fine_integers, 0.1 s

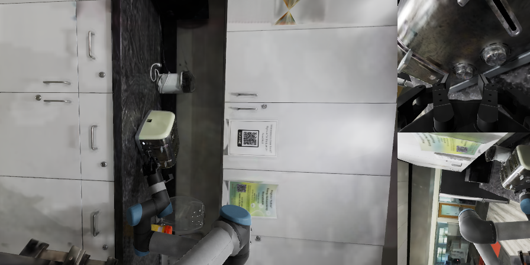R 651 -129 57, 83 36 -44, -7 -70 -71, 44. Camera 194 561 394, 67 -73 -9, 8 -5 100
65054,-12878,5743,-21538,5434,-11030,4389

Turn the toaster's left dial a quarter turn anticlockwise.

65123,-12935,5737,-21535,5529,-11075,3983
